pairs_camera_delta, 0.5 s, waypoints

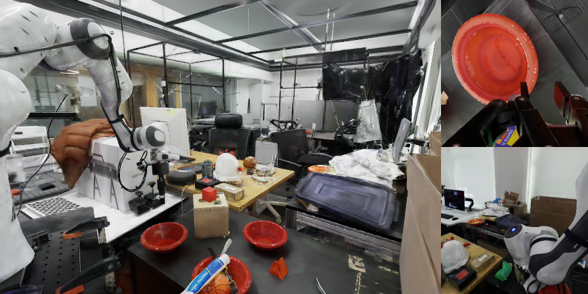R -252 236 924, 8 98 -19, -25 20 95, 34. Camera 551, -1 -98 -20

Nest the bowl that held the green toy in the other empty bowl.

position x=+11 y=+87 z=-11 rotation rx=-0.4 ry=+0.5 rz=-1.4 grip=+1
